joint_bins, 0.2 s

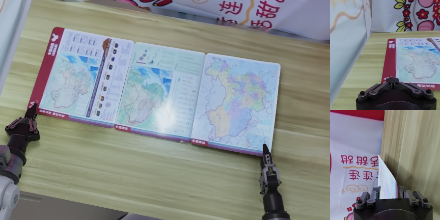R joints -101 42 19 119 121 16 -13, 404 -234 46, 94 22 -25, -22 -13 -97, 42. L joints 102 -60 -49 -113 -35 14 -2, 417 423 8, 90 6 -43, 6 -100 -1, 0. Camera 175 -6 1110, 26 5 -96, 19 -98 0

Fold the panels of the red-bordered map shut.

129 124 132 135 139 129 149 177 128 128 128 128 128 128 128 0
